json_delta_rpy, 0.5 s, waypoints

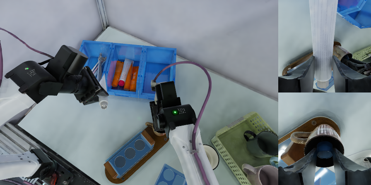R 357 10 120, 29 25 -92, 65 -76 0, 26. L 310 232 214, 49 -5 -87, 75 -48 46, 27. Camera 149 -28 770, 38 24 -89, 52 -86 -2

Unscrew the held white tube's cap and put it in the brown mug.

{"right": {"position": {"x": 0.0, "y": 1.5, "z": -19.8}, "rotation": {"roll": -0.8, "pitch": 1.1, "yaw": -0.5}, "grip": 0.49}, "left": {"grip": 0.00}}
